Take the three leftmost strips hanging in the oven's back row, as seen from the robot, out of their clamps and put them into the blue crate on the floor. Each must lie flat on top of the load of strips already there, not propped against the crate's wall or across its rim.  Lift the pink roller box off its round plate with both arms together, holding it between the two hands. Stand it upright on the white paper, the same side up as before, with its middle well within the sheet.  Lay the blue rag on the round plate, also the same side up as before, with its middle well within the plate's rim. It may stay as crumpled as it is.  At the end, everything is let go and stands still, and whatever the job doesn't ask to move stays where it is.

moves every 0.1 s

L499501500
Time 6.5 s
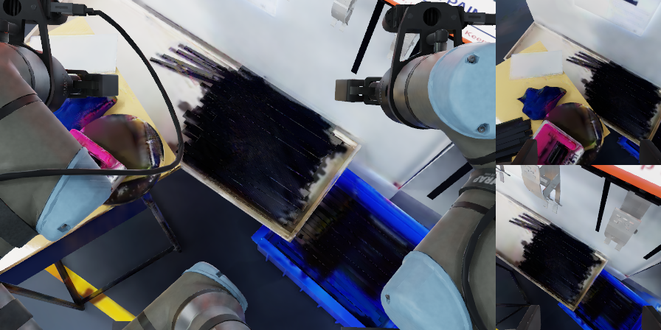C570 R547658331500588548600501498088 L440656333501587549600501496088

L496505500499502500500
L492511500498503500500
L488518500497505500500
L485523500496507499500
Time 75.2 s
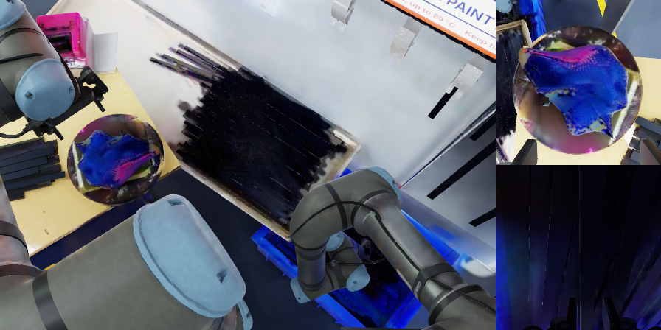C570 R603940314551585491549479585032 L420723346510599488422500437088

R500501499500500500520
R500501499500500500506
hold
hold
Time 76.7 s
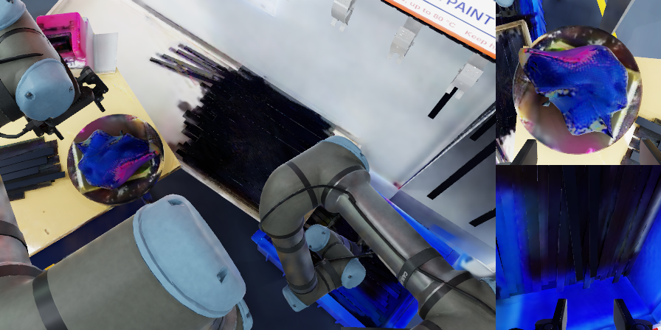C570 R595907310561579494552466578045 L420723346510599488422500437088

R489414491508504491500
R491411489508503491500
R494411488509503491500
R498414487510502492500
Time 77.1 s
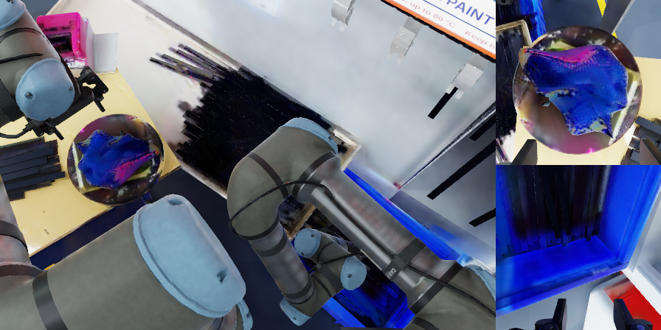C570 R593875305570572499550452572045 L420723346510599488422500437088

R500420489510502493500
R502429490509501494500
R503440492507501496500
R503455493505500497500
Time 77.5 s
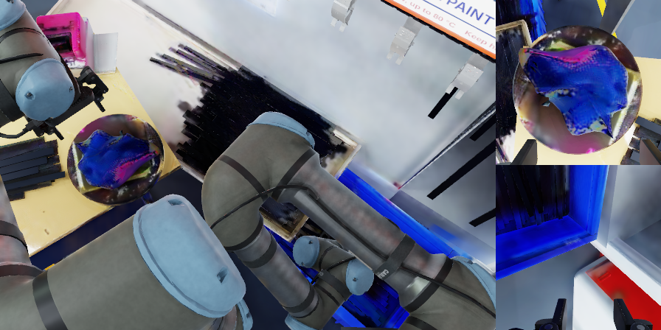C570 R594850301575566505548441565045 L420723346510599488422500437088

R501472497503500498500
R500488499
R500497501
hold
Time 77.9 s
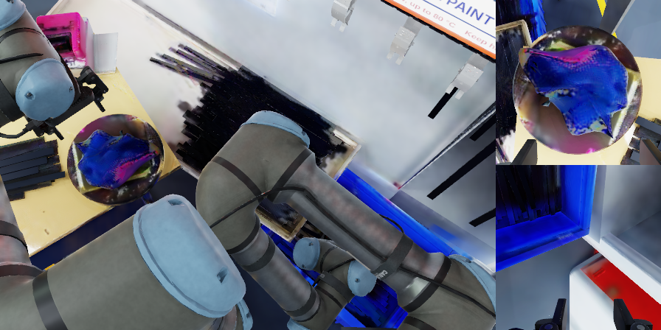C570 R595845301576565507547439564045 L420723346510599488422500437088

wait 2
R496498504502501501500
R489494513505502504500
R480486528511504507500
R472476543516506511500
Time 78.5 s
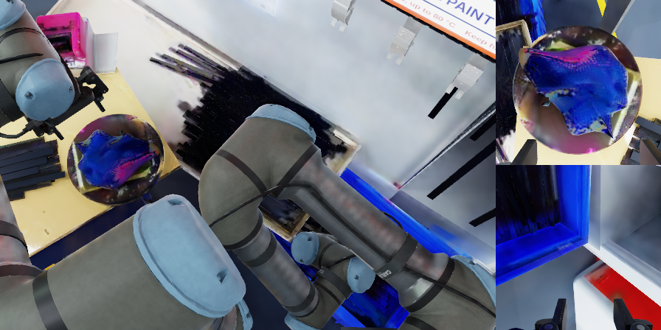C570 R590842307572569510552437558045 L420723346510599488422500437088

R466464557522508513500
R465451567526510515500
R469437575530512517500
R476423578532513518500
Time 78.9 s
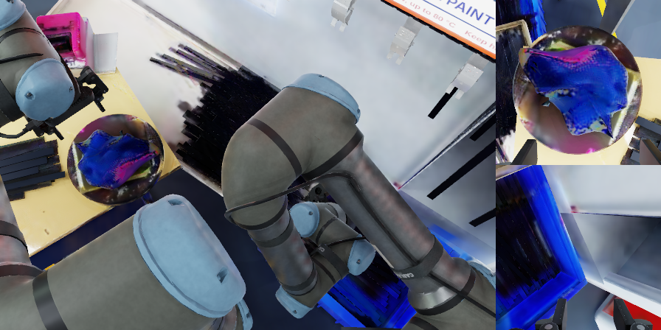C570 R577824331559576526571436528045 L420723346510599488422500437088

R486409577535515519500
R497397572536516518500
R510388564537518518500
R520384554536518517500
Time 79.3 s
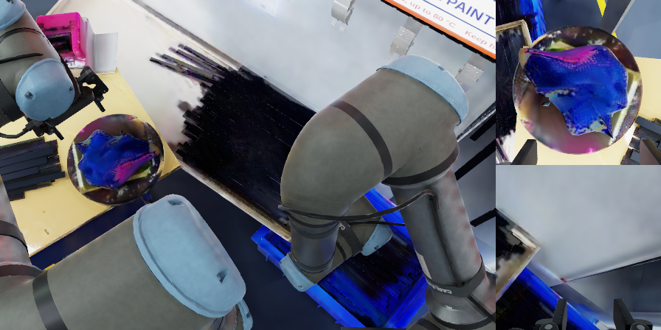C570 R576786357548573549587452485045 L420723346510599488422500437088

R530384541535518516500
R536388527533516515500
R539396515531515513500
R538409505527514511500
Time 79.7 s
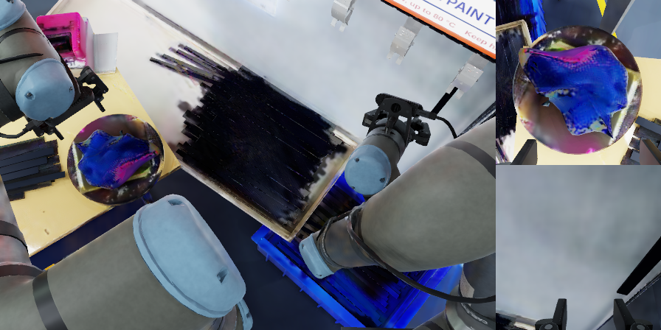C570 R588746367547558566587482454045 L420723346510599488422500437088

R534426499523512509500
R527445496517509507500
R517467496510505504500
R508485498504502502500
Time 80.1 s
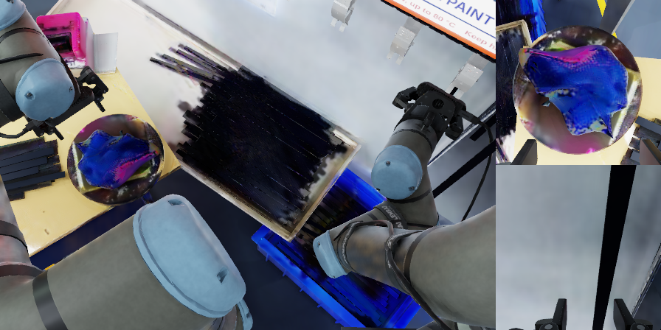C570 R597728367550549572582499443045 L420723346510599488422500437088

R502497499
hold
hold
hold
R505502499
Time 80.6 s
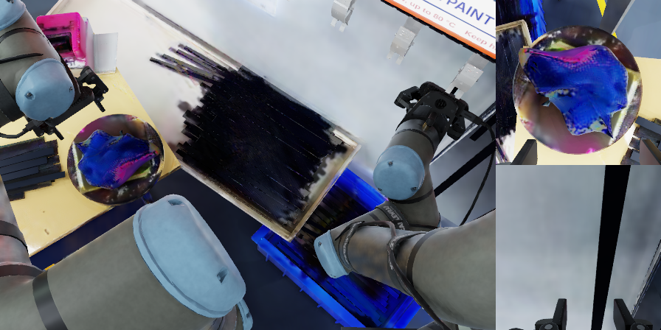C570 R598727366550549572582500443045 L420723346510599488422500437088

R510504500
R514507502
R512508505
R508505505
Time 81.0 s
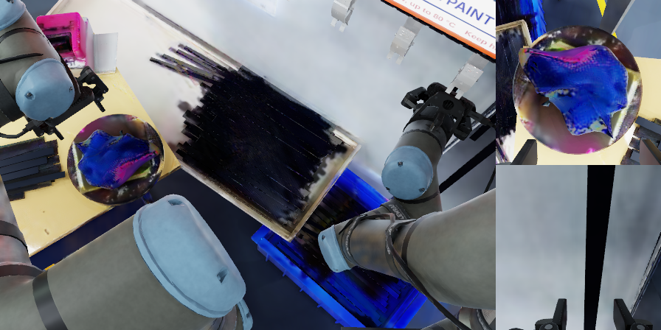C570 R602729367550549572582500443045 L420723346510599488422500437088

R506504506500500500489
R505504507500500500489
R505506507500500500490
R503503504500500500466
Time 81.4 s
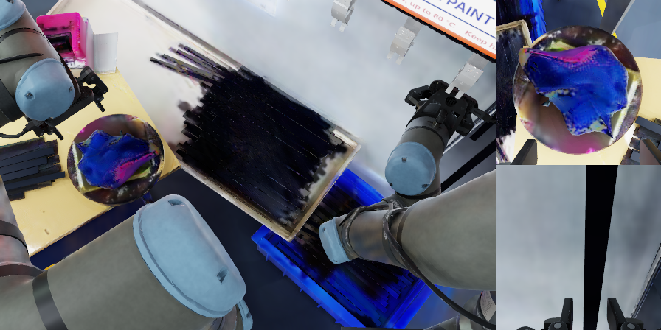C570 R603731370550549572582500443033 L420723346510599488422500437088

R501501501500500500466
R500500500500500500468
R500500500500500500485
R500500500500500500486
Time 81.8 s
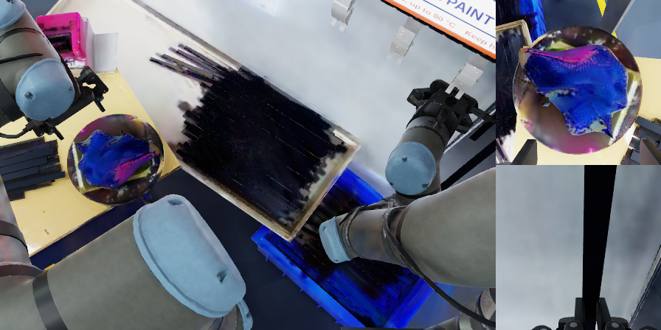C570 R604731370550549572582500443014 L420723346510599488422500437088

R500500500500500500486
R500500500500500500486
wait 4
R500503500
R500507500
R500509500
R500509500
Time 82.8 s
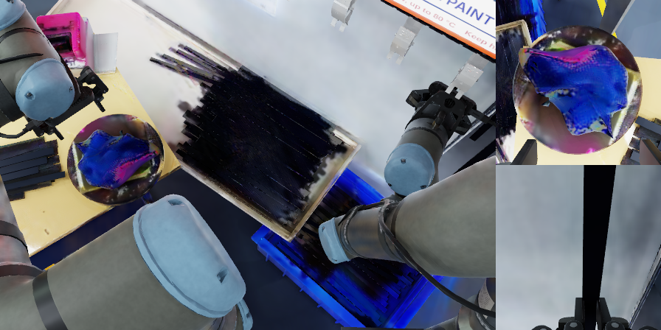C570 R604733370550548572582500443014 L420723346510599488422500437088

R500508500
R500508500
R500506500
R500505500
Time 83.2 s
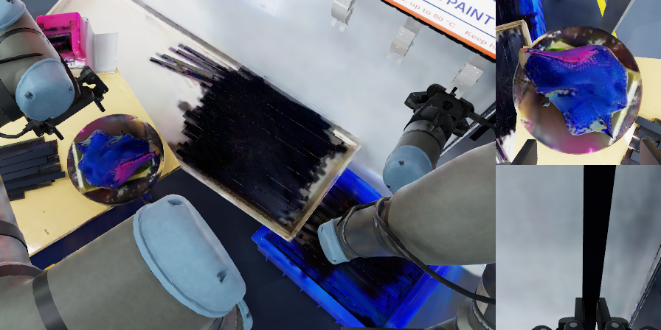C570 R604735370550549572582500443014 L420723346510599488422500437088

R500505500
R500505500
R500504500
R500504500
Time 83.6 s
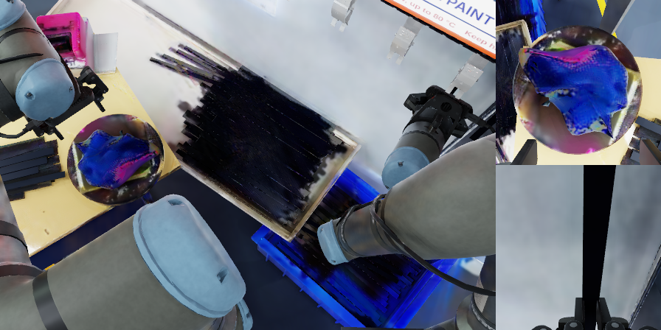C570 R604737370550549572582500443014 L420723346510599488422500437088

R500504500
R500504500
R500503500
R500503500
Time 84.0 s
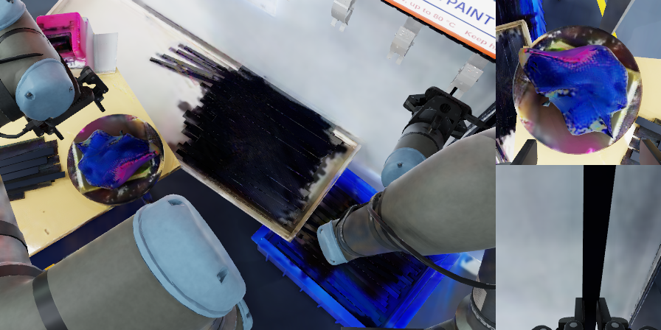C570 R604738370550549572582500443014 L420723346510599488422500437088

R500503500
R500504500
R500504500
R500504500
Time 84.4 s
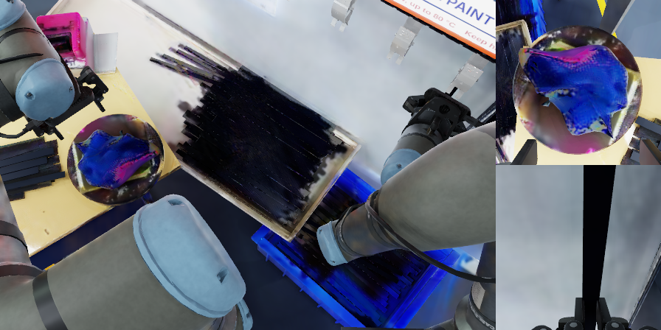C570 R604739370550549572582500443014 L420723346510599488422500437088

R500503500
R500503500
R500502500
hold
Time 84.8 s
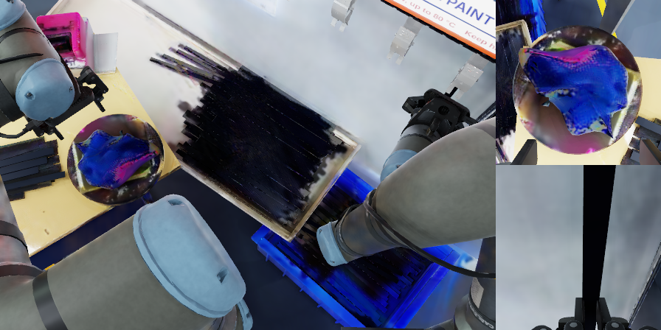C570 R604740370550549572582500443014 L420723346510599488422500437088

hold
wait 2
R491514497494497496490
R471544487479489484490
R451576470461478469490
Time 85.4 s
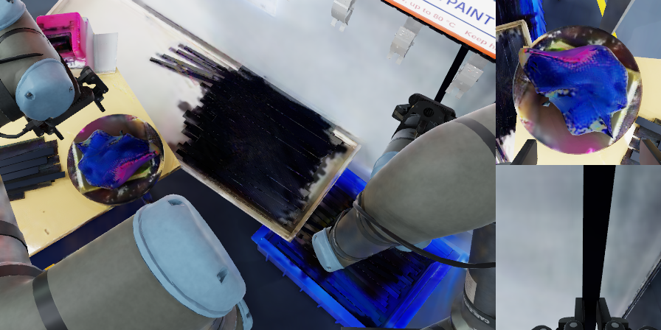C570 R598749367550553568585482451014 L420723346510599488422500437088

R446586455452470458490
R458572451455469458490
R476545463469477469490
R491519482486488485490
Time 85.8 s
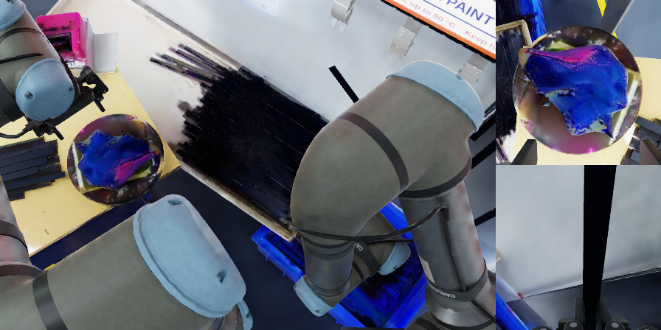C570 R584773352556559558572431501014 L420723346510599488422500437088

R498504495497497496490
hold
hold
hold
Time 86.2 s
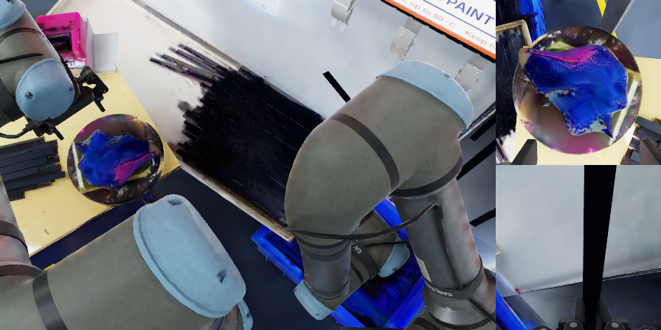C570 R584773351556559558571429503014 L420723346510599488422500437088

hold
R500505499497499498490
R502523494490496493490
R505549486478493485490
R510573475467489479490
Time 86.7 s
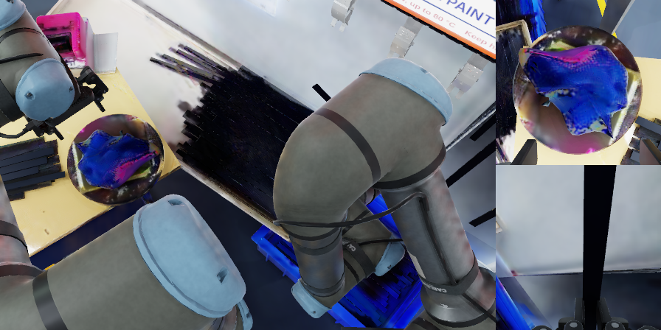C570 R585784348560561552561423519014 L420723346510599488422500437088

R517586463459487474490
R526593450454486473490
R535591440451487472490
R541582433450488474490
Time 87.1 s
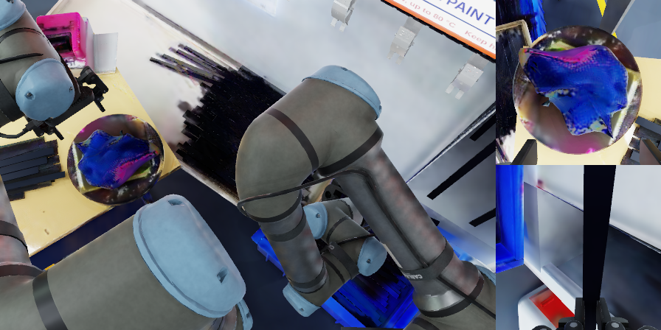C570 R596816330576559528526433570014 L420723346510599488422500437088

R544569431452489476490
R543554435458491480490
R536538446467494484490
R524521465480497490490
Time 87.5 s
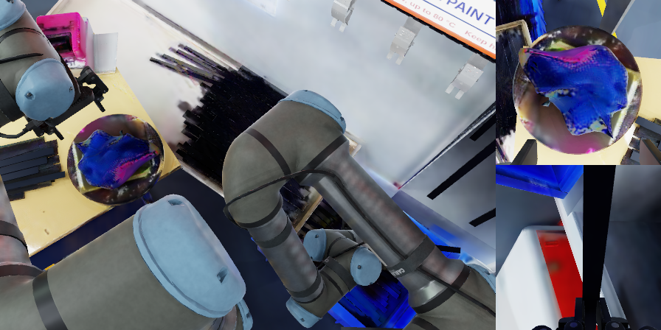C570 R610835309588547510505471595014 L420723346510599488422500437088

R511509484491499496490
R503502496
hold
hold
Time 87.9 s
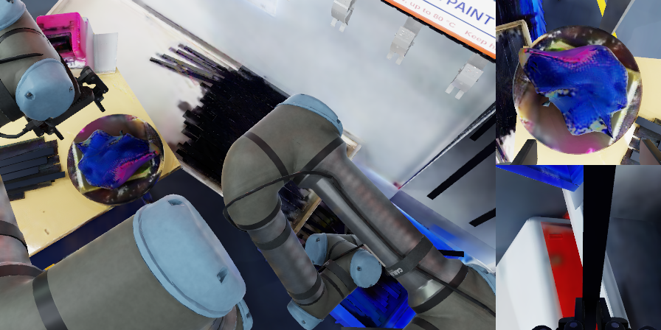C570 R612836307588546509503475597014 L420723346510599488422500437088

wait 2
R500506499
R497523499500503502490
R493547500500506506490
R489570500499509510490
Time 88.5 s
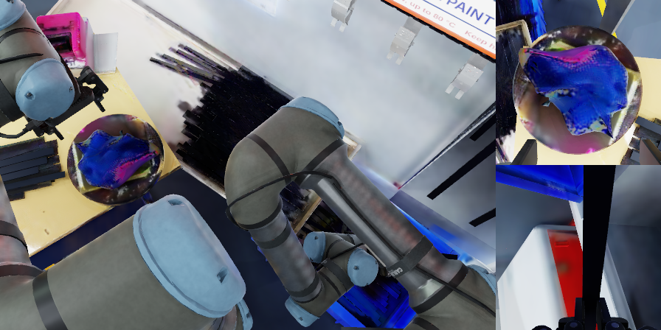C570 R610847307587550504509476597014 L420723346510599488422500437088

R487588501499511512490
R485601500499512514490
R484610501500513516490
R485613500501512518490
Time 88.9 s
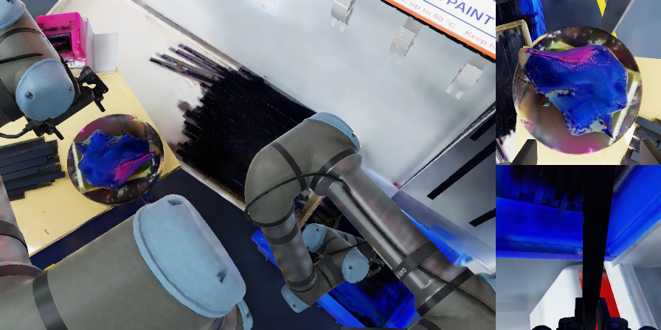C570 R605884307575565491528480594014 L420723346510599488422500437088

R486612501502512518490
R487605500502511518490
R488595500502510517490
R490582499502508515490
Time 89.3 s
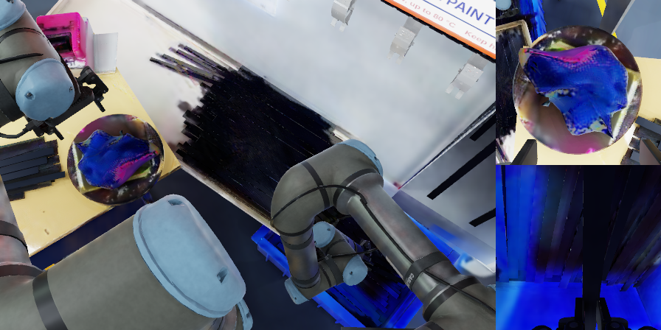C570 R600921308557581484544486589014 L420723346510599488422500437088

R492566498503506512490
R494549498503504510490
R497529499502502506490
R499513499
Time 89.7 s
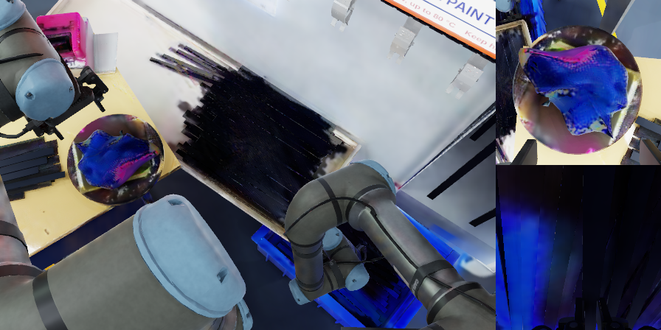C570 R597937308547587484550489586014 L420723346510599488422500437088

R500503499
R501501498
hold
hold
hold
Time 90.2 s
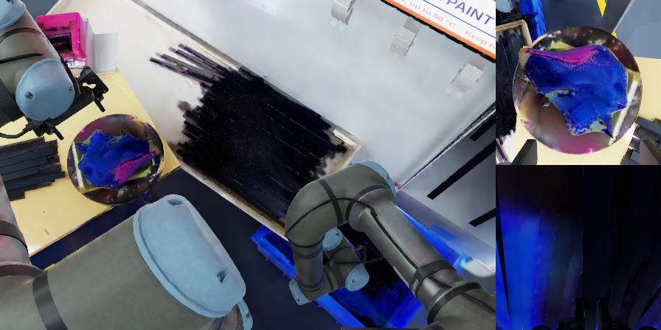C570 R597938307547587484550489586014 L420723346510599488422500437088

hold
R500501500
R500502500
R500503500
R500503500
R500503500
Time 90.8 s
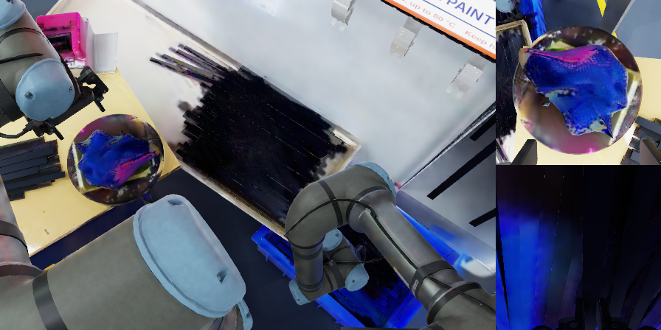C570 R597939307547587484550489586014 L420723346510599488422500437088

R500503500
R500503499
R500503499
R500502500
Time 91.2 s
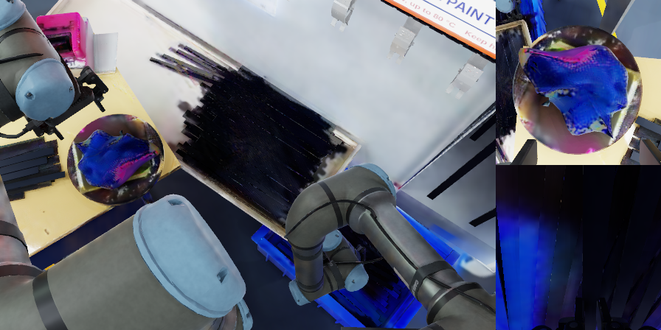C570 R598940307547587484550489586014 L420723346510599488422500437088

R500502500
R500502500500500500531
R500502500500500500531
R500501500500500500531
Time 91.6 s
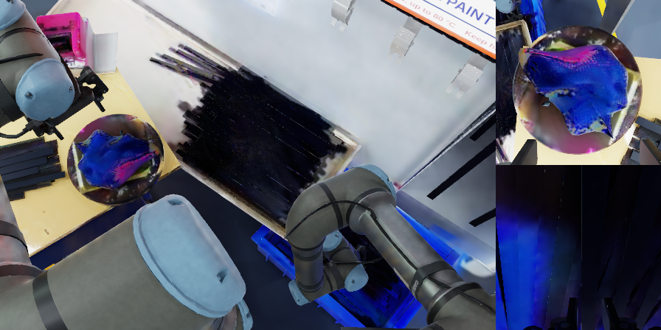C570 R597941307547587484550489586032 L420723346510599488422500437088

R500500500500500500520
R500500500500500500506
hold
hold
R500493499
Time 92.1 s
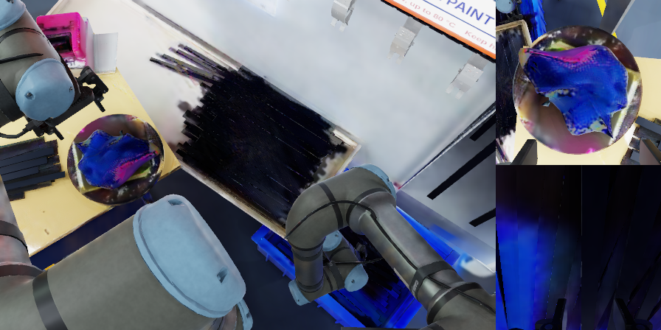C570 R598941307547587484550489586045 L420723346510599488422500437088

R501475499500502498500
R502451498501503495500
R502431498502503493500
R504424495502503492500
